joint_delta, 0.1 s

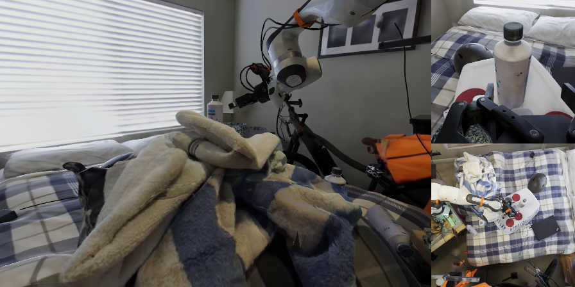R joints -27 31 -16 -93 104 148 70, 668 -508 396, 88 -17 -44, -21 -98 -3, 89. Camera 439 432 479, 30 -92 -24, -95 -31 1

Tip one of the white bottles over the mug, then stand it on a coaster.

R523603505626478543552500
